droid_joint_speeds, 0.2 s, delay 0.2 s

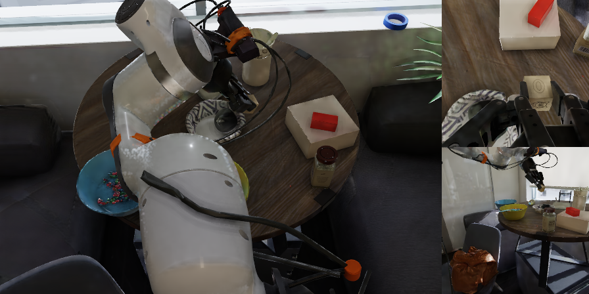R joints -4 28 -18 -69 -28 103 -93, 650 -352 184, -8 -60 -80, -98 18 -4, 30. Camera 144 -2 779, 55 -31 -78, -50 -87 -1

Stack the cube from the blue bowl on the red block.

[-0.21, 0.02, -0.28, -0.25, -0.57, 0.75, 0.14, 1.00]
